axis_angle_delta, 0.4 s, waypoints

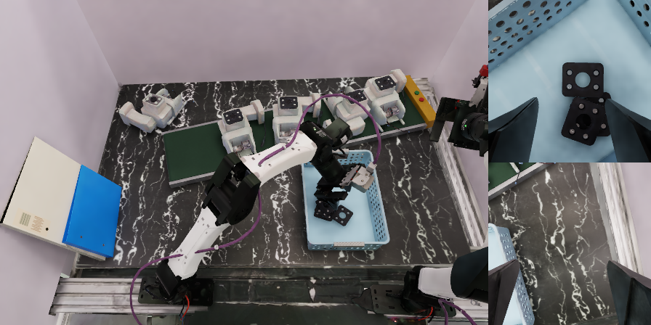R 331 -381 263, 68 -16 -72, -23 -97 0, 89. L 254 -144 76, -42 -61 -68, -83 56 0, 65. Camera -182 65 968, 52 7 -85, 5 -100 -5

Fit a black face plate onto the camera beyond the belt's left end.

right position: 0.0 -0.1 0.0; rotation: -0.29 -0.95 0.08 0.6; gripper: 9.0
left position: -1.3 -0.1 -0.3; rotation: -0.07 0.92 -0.38 3.5; gripper: 6.4
